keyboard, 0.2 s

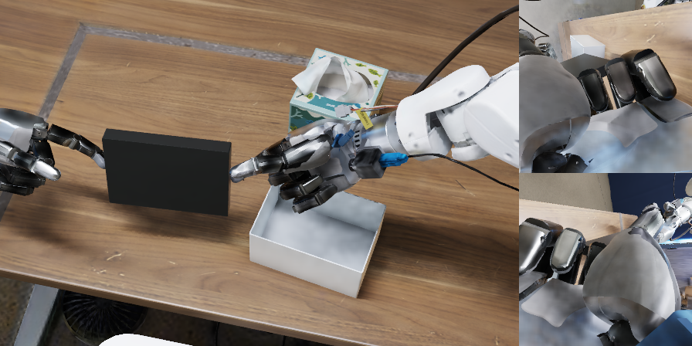R -22 828 530, -89 18 -42, 5 -88 -48, 95, tips -32 -116 241, -31 -228 239, -3 -143 149, 20 -140 146, 38 -145 136. L -234 844 549, 81 8 -58, 35 73 59, 95, tips -32 112 242, -35 223 241, -4 148 149, 15 150 144, 34 154 132. Camera 1017, 0 84 55, 100 0 0

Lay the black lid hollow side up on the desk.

R> a23 f11 s1 i7 q1 l5 L> a19 f12 s4 i8 j2
